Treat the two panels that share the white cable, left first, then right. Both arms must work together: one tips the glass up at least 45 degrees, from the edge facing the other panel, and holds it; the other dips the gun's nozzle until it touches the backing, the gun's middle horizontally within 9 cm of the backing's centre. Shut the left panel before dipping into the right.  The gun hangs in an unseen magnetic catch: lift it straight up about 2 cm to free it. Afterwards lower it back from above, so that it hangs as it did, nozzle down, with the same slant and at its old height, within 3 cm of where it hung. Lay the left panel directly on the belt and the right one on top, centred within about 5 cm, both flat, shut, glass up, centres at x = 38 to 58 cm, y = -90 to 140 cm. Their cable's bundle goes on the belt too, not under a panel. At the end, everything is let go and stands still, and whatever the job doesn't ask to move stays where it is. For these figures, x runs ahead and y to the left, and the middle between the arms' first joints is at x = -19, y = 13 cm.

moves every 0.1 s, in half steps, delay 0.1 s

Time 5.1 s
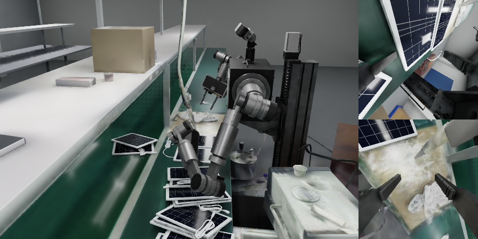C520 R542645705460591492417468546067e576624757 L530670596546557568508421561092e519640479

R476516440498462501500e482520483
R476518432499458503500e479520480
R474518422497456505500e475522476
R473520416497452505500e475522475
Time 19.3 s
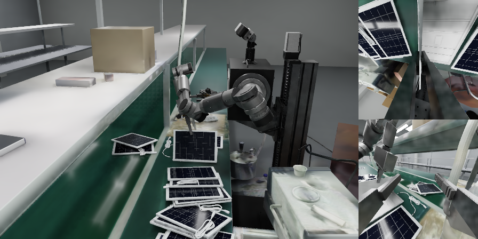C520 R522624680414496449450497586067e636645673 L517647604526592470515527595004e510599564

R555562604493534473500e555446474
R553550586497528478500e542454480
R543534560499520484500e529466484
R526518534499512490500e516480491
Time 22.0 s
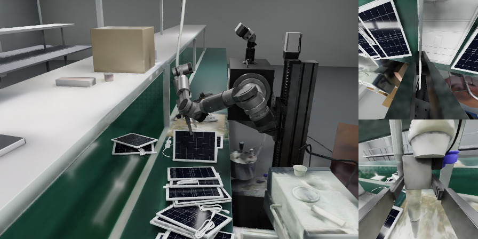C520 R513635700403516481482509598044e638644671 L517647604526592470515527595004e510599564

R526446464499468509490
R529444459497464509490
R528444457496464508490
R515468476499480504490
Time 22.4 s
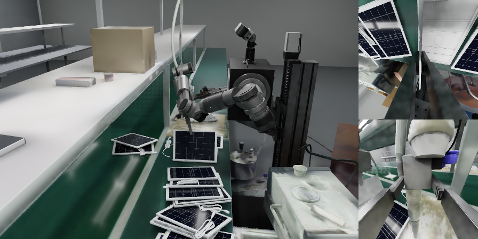C520 R519623690411510456457511590044e639646684 L517647604526592470515527595004e510599564

R503490497
R498496501
R498496501
hold
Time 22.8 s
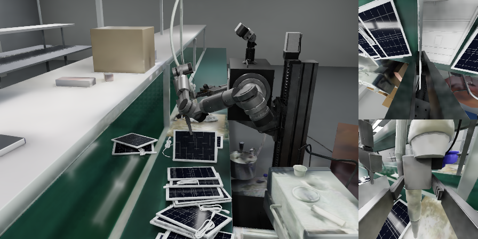C520 R519623690412510454455510589044e638647689 L517647604526592470515527595004e510599564

hold
hold
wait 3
R498498494501498502490e497502499
R496490480498494507490e492504502
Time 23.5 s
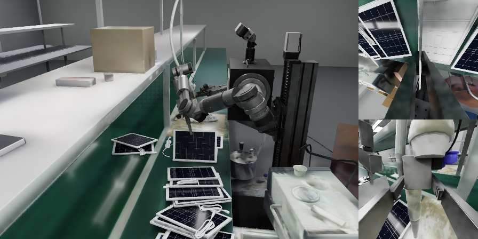C520 R519622690412510454455509589044e638647690 L517647604526592470515527595004e510599564

R492478463496488512490e487508511
R489468447494480515490e480514521
R490460430494474519490e471518533
R492456418494470521490e467518534
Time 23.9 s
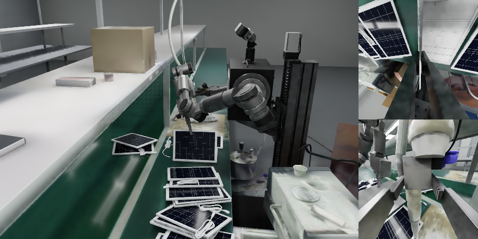C520 R517616679418498442442507581044e634650693 L517647604526592470515527595004e510599564

R500456410492466521490e462520538
R506456403492464521490e459518541
R514462401492462521490e456516546
R523472398494460519490e455514549
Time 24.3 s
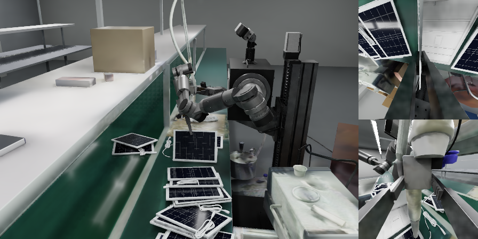C520 R518606658439482423422500562044e625654702 L517647604526592470515527595004e510599564

R529482402494462515490e452512552
R533496407497462511490e452508554
R535510413499464509490e449504557
R537524420502466506490e454498557
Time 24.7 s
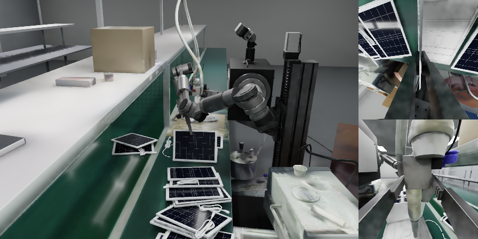C520 R524605639462475411409495541044e616655712 L517647604526592470515527595004e510599564

R536536431504468501490e453496555
R533548439506472498490e457492554
R530558450508476498490e460488551
R527564462509480495490e465486547
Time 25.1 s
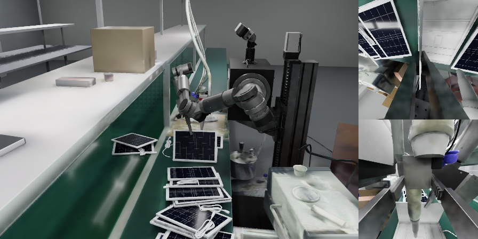C520 R532615623485478404402494517044e606654724 L517647604526592470515527595004e510599564

R522564470511484494490e468484544
R517564480511488494490e471484539
R513560487511490494490e479484532
R508550493509494495490e481488525
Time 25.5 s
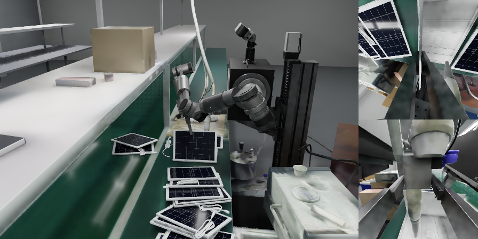C520 R536628619494485401400498507044e600651733 L517647604526592470515527595004e510599564

R507536496508496498490e487490519
R506522498506496498490e493494511
R502508499e497498503
hold
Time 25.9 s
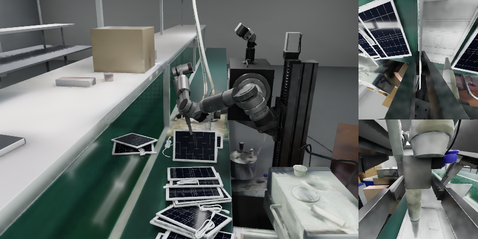C520 R536633618495489401400500506044e597649736 L517647604526592470515527595004e510599564

hold
hold
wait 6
R500516500e507504496
R500548500e515508487
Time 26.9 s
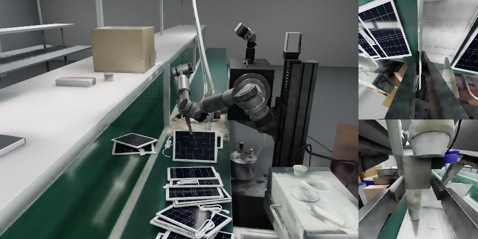C520 R536634618495489401400499505044e598650735 L517647604526592470515527595004e510599564

R500552500e515508487
R502524499e507502496
R502504499
hold
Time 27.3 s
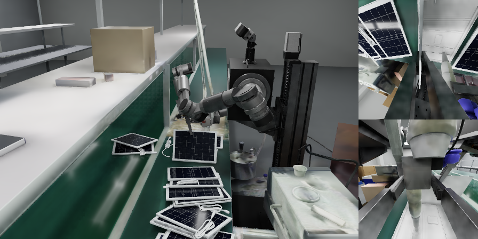C520 R535639619495488401400498506043e599650734 L517647603526592469516527595004e510599564

hold
hold
R501482502
R502462506
R502448520
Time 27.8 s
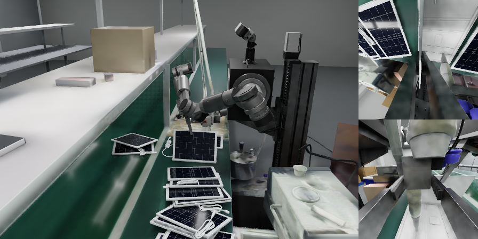C520 R536638619495489401400500505043e599650735 L517647604526592470515527595004e510599564

R503440535
R504436539
R504436539
R504436539
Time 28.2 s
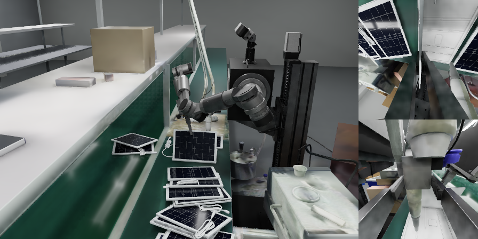C520 R538625625495489401400499505043e598645741 L517647604526592470515527595004e510599564

R504436539
R501464523
R500492506
hold
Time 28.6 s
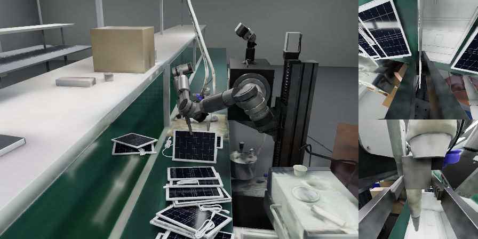C520 R538615631496489401400499505043e598641747 L517647604526592470515527595004e510599564

hold
R499496498498502501490e507504496
R499490492494506502490e516512484
R498484488491510503490e527524468
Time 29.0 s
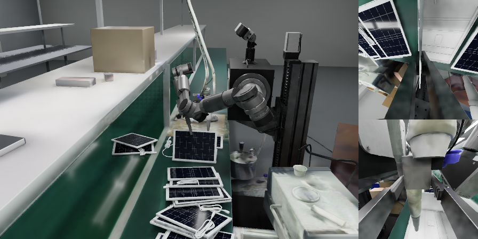C520 R538614631494488401400498507043e601642744 L517647604526592470515527595004e510599564

R493478485487514504490e539532451
R486472488483522506490e553536438
R476468497483530506490e572534424
R464472512484538503490e584526411
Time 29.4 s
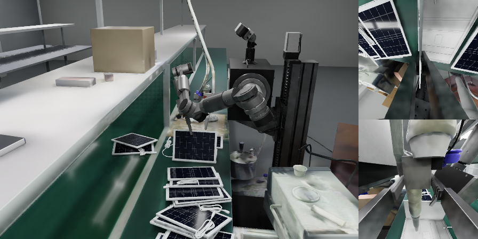C520 R536609628482478404402495520043e609647734 L517647604526592470515527595004e510599564

R452482528487546498490e598514400
R442498548489552493490e606498394
R436516574495558491490e609482389
R441540591503560484490e607464389
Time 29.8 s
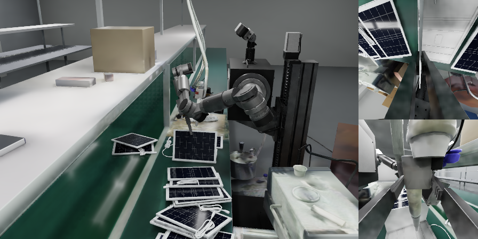C520 R523607639444471422419499558043e633648710 L517647604526592470515527595004e510599564

R454560604508560479490e599448392
R469576609513556475490e589436399
R488584609516550472490e572432411
R503584604518544473490e559432422
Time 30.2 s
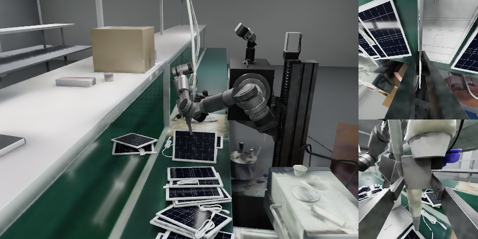C520 R515620660415487448448503585043e650639691 L517647604526592470515527595004e510599564

R514574586517534475490e543440438
R517556566513526481490e529452455
R514532537507514489490e517470474
R506512513503504495490e506490492
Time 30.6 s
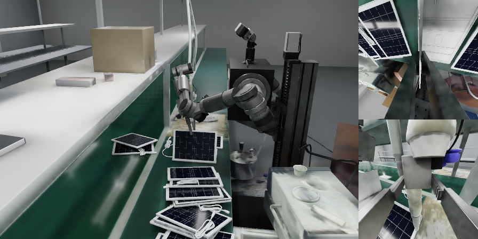C520 R518634677405506469469499595043e658628679 L517647604526592470515527595004e510599564

hold
hold
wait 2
Re500500500 L500500500500500500514e495494497
L504500501498498501511
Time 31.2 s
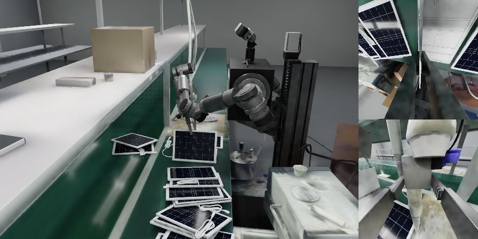C520 R518635678405508471470499595043e659626678 L517647604526592470516527595009e510598564

Re500500500 L503498501498498501505e497494499
L504498501
L507512502503500501517
L507524502503500501517
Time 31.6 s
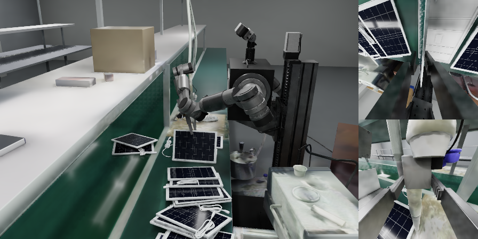C520 R518635678405508471470499595043e659626678 L518647604525592470514527595023e510599564

L506526500503500501509
L506526504504500501519e510532499
L507526508506500500518e513534500
L507526508506500500508
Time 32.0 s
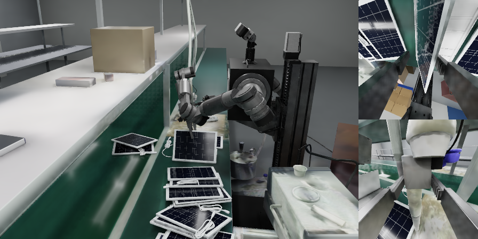C520 R518635678405508470470499595043e659626678 L519653605525593473514524596049e510604563

L504518505
L503516509502500499510
L504518518504502499511
L504520520504502501505
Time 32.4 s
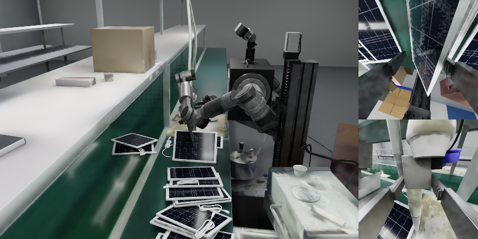C520 R518635678405508470470499595043e659626678 L520656607525594475514522597057e511607563

Re500500500 L501512510e505506503
L501510510502500499500e508508504
L503508509
Re500500500 L503504503e494496496
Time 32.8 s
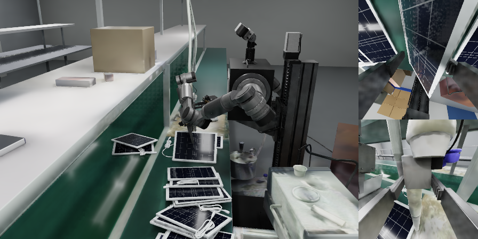C520 R518635678405508470470499595043e659626678 L520659610525594477515520597060e513608564

L501508510504500501500
L501514521
Re500500500 L499510511e498496501
L502510512504500501500
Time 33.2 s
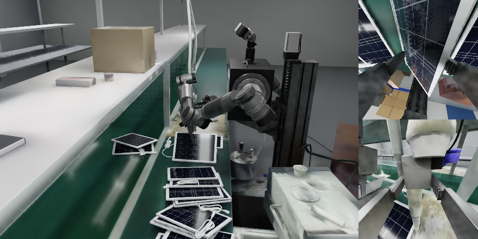C520 R518635678405508470470499595043e659626678 L520661612525595479515518597060e513607564

L502516518506500500500
Re500500500 L502510512e496494499
L502510512502500499500
L499508511
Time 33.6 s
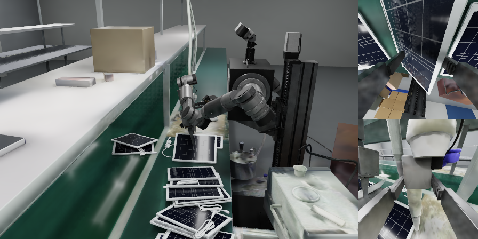C520 R518635678405508470470499595043e659626678 L521664616525595482515515598060e513607564

L500510513504500499500
Re500500500 L501508508e495498497
L501512510504500501500
L499518517
